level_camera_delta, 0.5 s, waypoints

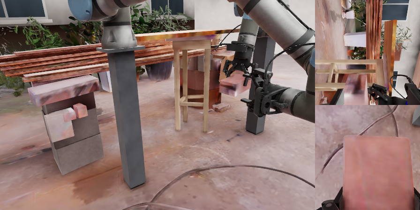R 343 269 953, -25 95 -20, -69 -3 73, 82. L 302 227 759, -40 0 91, 0 -100 0, 88. Camera 789, -2 35 94, 100 5 0

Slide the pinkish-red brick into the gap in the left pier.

R410458476497496499460 L500500500
